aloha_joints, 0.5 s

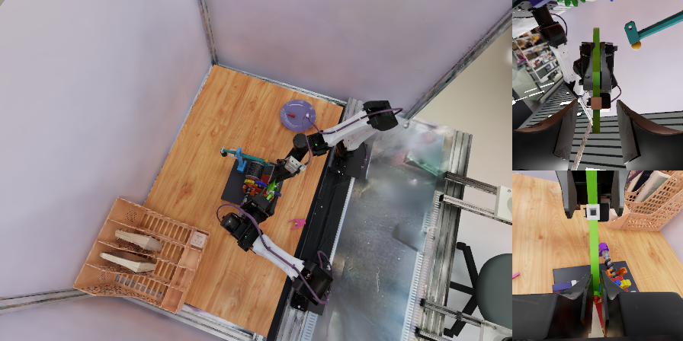R joints 35 72 31 34 -38 -25, 256 -19 182, 29 95 -12, 91 -24 34, 9. L joints -17 91 64 -37 67 -96, 256 46 229, -11 -93 -35, 91 -24 34, 47. Camera 214 303 1349, 10 -28 -95, -94 -34 0
[-0.305, 1.589, 1.123, -0.645, 1.169, -1.680, 0.55, 0.606, 1.263, 0.532, 0.586, -0.665, -0.440, 0.10]

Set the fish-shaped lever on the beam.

[-0.305, 1.591, 1.116, -0.635, 1.173, -1.688, 0.00, 0.606, 1.263, 0.533, 0.581, -0.663, -0.443, 0.00]
